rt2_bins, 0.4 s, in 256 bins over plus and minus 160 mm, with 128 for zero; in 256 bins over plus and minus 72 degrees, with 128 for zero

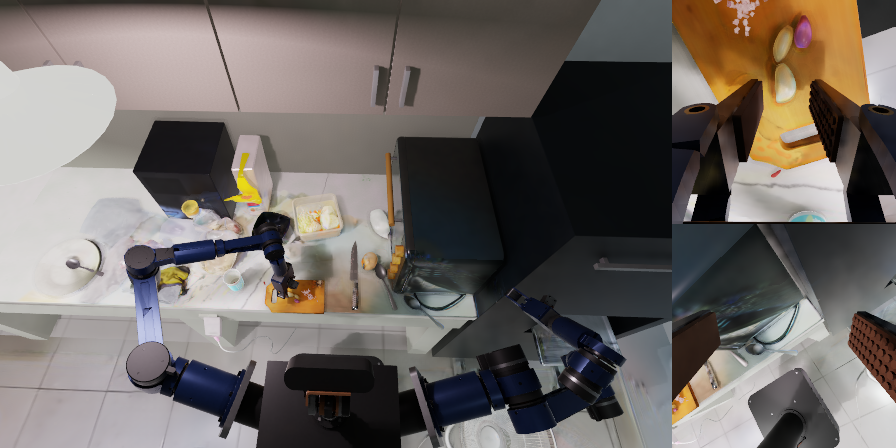R 236 -506 400, 56 -1 -83, -51 -79 -34, 75. L 370 191 62, 0 0 -100, -94 34 0, 31. Camera -99 -22 1343, 52 3 -86, 4 -100 -1

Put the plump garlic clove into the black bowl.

0 128 128 128 128 128 128 0 128 128 122 128 128 128 147
